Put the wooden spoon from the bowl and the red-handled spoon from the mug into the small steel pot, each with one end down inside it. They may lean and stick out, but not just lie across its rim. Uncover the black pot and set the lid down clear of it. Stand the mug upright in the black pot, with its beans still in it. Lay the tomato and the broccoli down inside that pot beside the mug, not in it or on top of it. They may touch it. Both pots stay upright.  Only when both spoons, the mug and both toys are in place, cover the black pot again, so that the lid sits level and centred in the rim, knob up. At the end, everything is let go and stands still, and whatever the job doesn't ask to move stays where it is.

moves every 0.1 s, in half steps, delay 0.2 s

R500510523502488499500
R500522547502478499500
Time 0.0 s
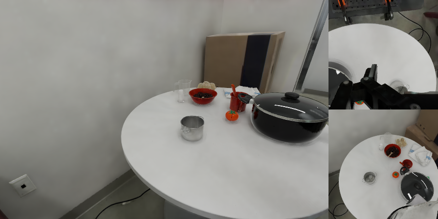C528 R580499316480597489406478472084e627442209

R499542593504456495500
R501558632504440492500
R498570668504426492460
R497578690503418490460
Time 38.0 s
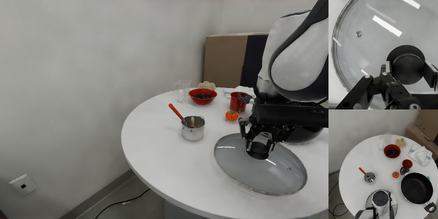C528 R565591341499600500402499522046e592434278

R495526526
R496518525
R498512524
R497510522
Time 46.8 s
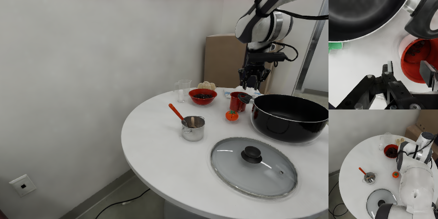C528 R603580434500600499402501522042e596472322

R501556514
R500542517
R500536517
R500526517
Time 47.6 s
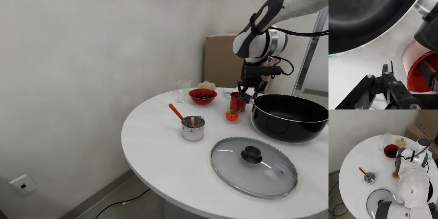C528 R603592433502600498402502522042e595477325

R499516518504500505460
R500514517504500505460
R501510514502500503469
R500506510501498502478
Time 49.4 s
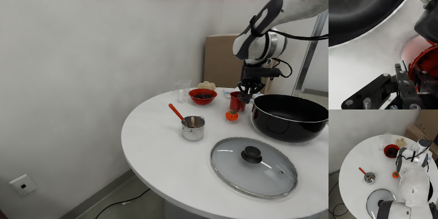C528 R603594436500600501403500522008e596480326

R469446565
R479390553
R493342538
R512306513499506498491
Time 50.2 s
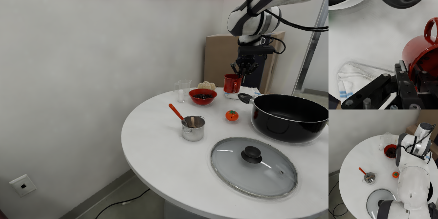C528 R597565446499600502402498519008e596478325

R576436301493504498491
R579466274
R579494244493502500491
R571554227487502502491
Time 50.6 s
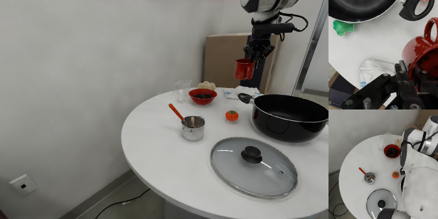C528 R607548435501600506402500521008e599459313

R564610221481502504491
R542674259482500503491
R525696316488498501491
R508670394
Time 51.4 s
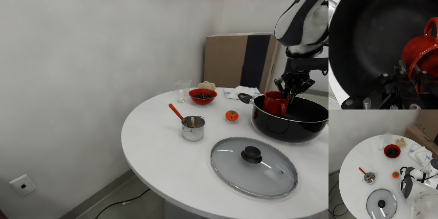C528 R619582392502600498402502521008e601445301

R502538509505502504491
R501522512505502504491
R501512514505500504491
R498502514505500504491
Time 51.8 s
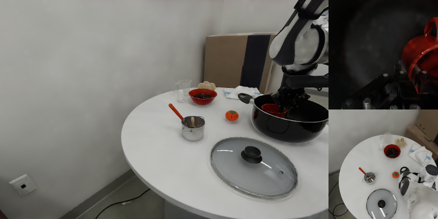C528 R619592392502600498402502522008e600450306

R498502514
R497502512
R497502512
R498502511
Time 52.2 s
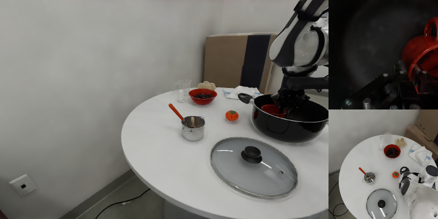C528 R619593392501600499402501521008e601450307

R498502511
R497502510
R498500507
R498500504
hold
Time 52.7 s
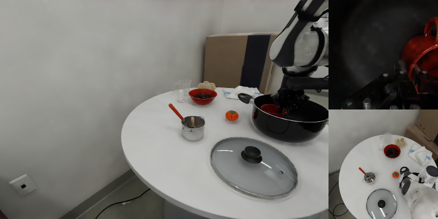C528 R619593393500600500402500522008e601450307

hold
hold
hold
R500500500500500500521
R500500500500500500521
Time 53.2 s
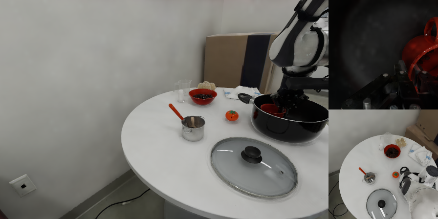C528 R619593393500600500402500522008e601450307

R500476500500500500521
R502448499500500500513
R500414500500502500505
R496386495499504498500
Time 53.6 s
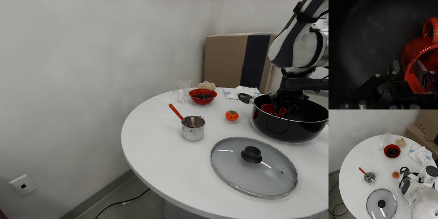C528 R619593394500600501402500522027e601450307

R460382497502522496500
R422390503506538491500
R374420512509558486500
R346448515510570480500
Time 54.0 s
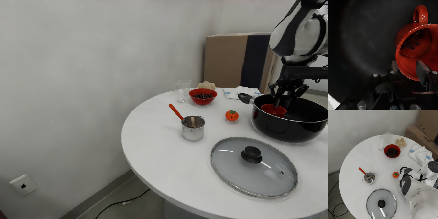C528 R616582399500600505403499526029e600447303

R386470505505556484500
R388486516507562480540
R391496531508572474540
R391510541507576470540
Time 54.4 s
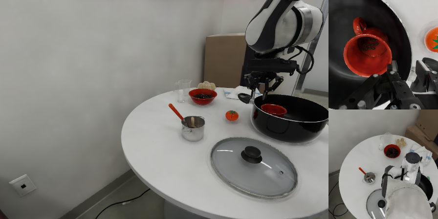C528 R593575402507599510415501552031e590446299

R385522546506572468540
R420534540504554472535
R459540535502540476527
R499524526501526482518
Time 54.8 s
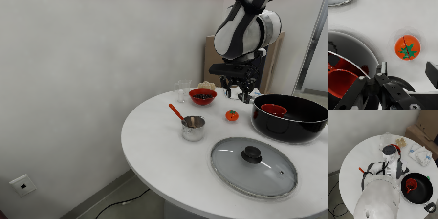C528 R572578406519598509437505577061e577452301

R520504517499518486510
R526484508499512488500
R521474502498510491500
R518470497498508494500
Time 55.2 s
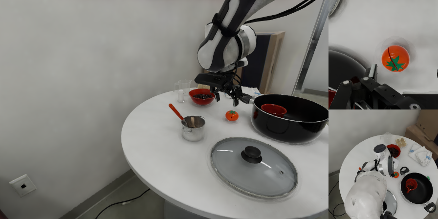C528 R567586410526596508446508584084e569461305

R515472494498508494500
R513478490498506494500
R507484490
R503488490
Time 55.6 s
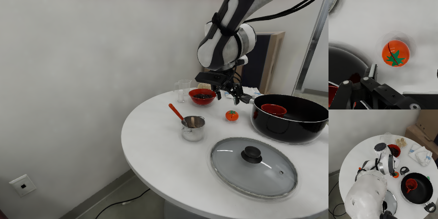C528 R569584411528596507449509585084e568462305

R501492492
R502494493
R504498495
R504500495
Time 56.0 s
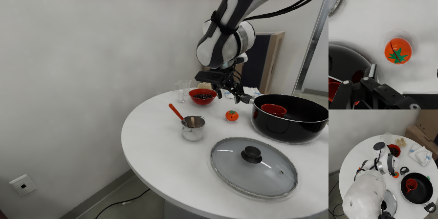C528 R569583411529595506450510586084e568461304

R504502495
R502502496
hold
hold
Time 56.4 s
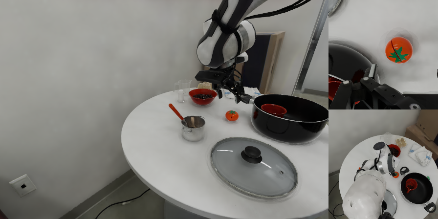C528 R569582410530595506450510586084e568461304

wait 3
R504522502
R511542504
R518570507
R522592513
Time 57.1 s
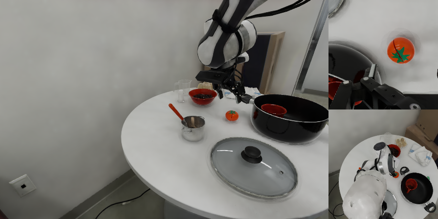C528 R570583409530595505450511586084e568461305

R523596518
R521592522
R514576522
R507562522
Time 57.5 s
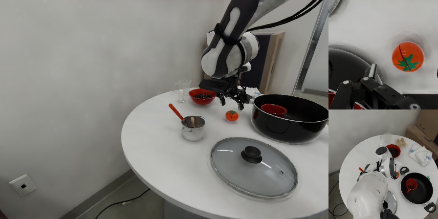C528 R574593408530595505450512586084e568464307

R502550523
R498542524
R495532524
R494526525
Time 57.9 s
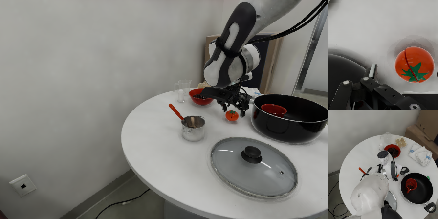C528 R576599408531595505450512586084e568468309

R494522525
R492522526
R494522525501500504460
R492524523501500504460
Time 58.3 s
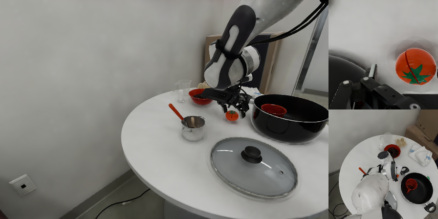C528 R576600408531595505450512586084e568469310

R496522521501498504460
R498516517501498502460
R499508508501498502460
R500504503500498500460
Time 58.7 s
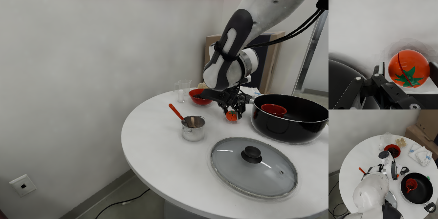C528 R576602410529595506450510586059e568470311

R499506498500500500460
R500506497500500500460
R500504497500500500460
R500504497
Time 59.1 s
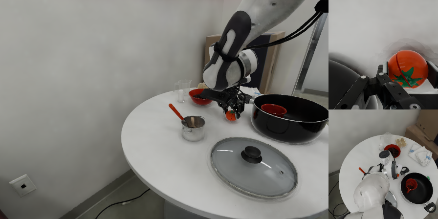C528 R576602411529596506449510586054e568471312

R492482496
R486460495
R473416490
R462374486
R460338477
R466318468
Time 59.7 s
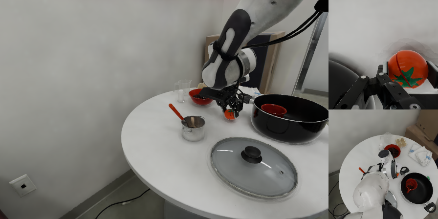C528 R572598413528596508448508585054e568469310

R509328456494506502490
R553344448494508505490
R615376437492510509490
R659400426490510513490
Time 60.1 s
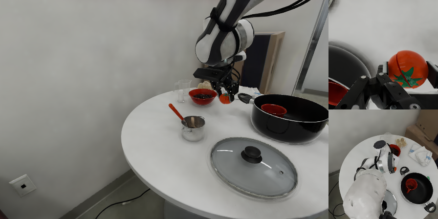C528 R568576414525596508449506586054e571459304

R682422417489510518490
R687436413490510523490
R680448413490510527490
R669454416494510529490
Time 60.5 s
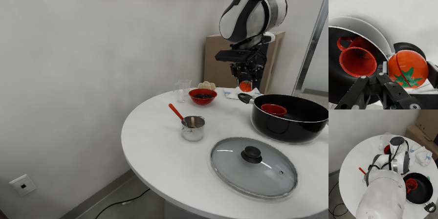C528 R590566410521598505453506588054e581450300

R659474422496510528490
R651492428498510527490
R612528439500508523490
R576556451500506517490
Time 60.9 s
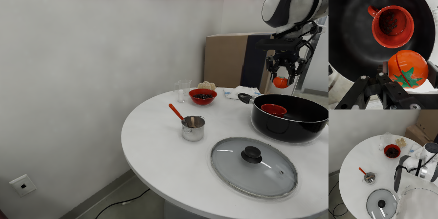C528 R619561403509600500458504591054e594443297

R530600463500502510490
R500636477
R488648484
R492644489
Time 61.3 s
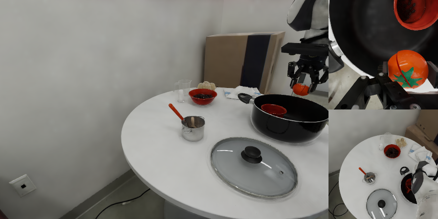C528 R633570397500600501460499592054e600445300

R497614490
R501584494
R501552502
R501532504
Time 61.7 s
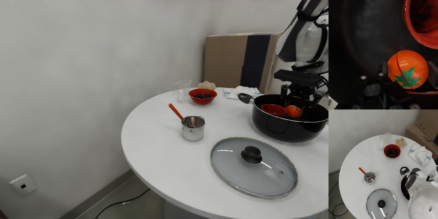C528 R632595395501600499460501592054e598454310

R499518506
R498512504
R497504502
R498496501
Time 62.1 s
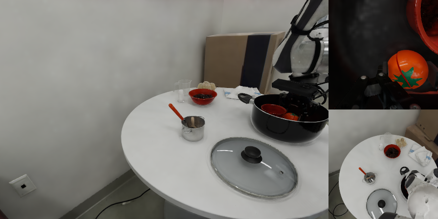C528 R632601395501600500460501592054e598458314

R497496500
R498496497
R498496497
R498496497
R498496497
R498496497
R498496497
R498496497
R498496497
R498496497
R498496497
R498496497
R498496497
R498496497
R498496497
R499496496
R500496497
R500496497
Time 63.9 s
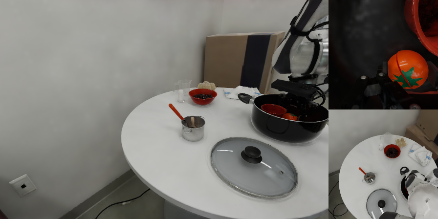C528 R631601396500600500460500592054e599459314

R500498497
hold
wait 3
R503498500500500500516
R503498500500500500516
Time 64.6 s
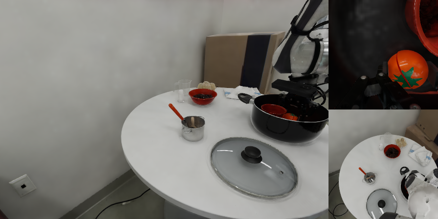C528 R631601395500600500460500592054e599458314

R503476500500500500516
R500454500500500500511
R500410500
R501374494
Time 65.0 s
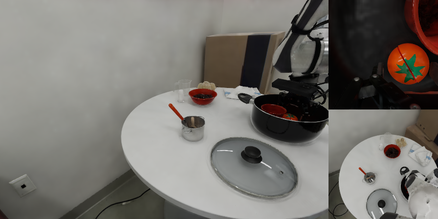C528 R632599396500600501460499592069e599456312

R502360503492490503500
R501362512490478507500
R511404539487458512500
R523444568482438516500
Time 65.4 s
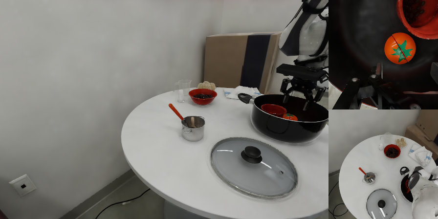C528 R632584398499600502457498590069e601451307

R539486596476420518500
R547514617473410518500
R548548621471414514510
R542572621470420510510
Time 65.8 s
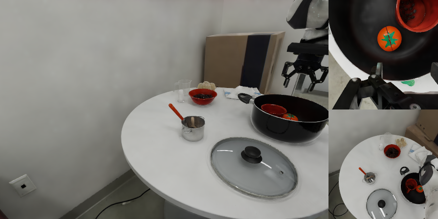C528 R634569405489599495432496573069e606451307

R531588602478440504508
R520584597489456498500
R507550577495472496500
R499532543494482495500
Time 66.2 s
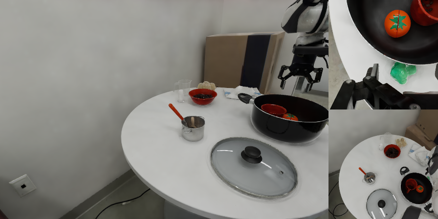C528 R640577415485597478411497546079e614470322

R498522521494490495500
R500518510494492495500
R501518504492494496500
R498520501492496496500
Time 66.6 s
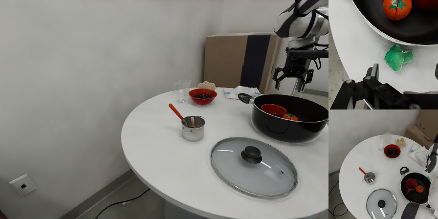C528 R641580422488597478408497539079e616481327

R499520506495496496500
R498512511
R498502511
R500492510
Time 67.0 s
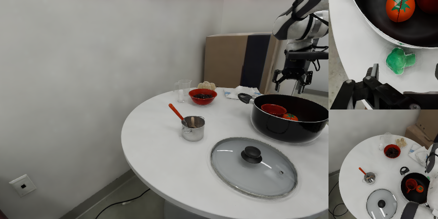C528 R641584422489596474407500537079e616484328

R499488506
R501490502
R500496497
R501500494
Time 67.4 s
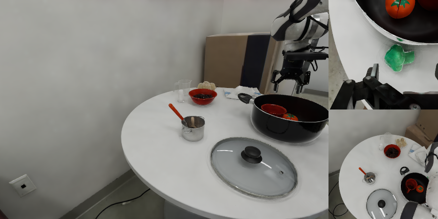C528 R641583423490596474407500536079e616487329

R499500496
R499500496
R498500494
R498500494
R499500496
R499500496
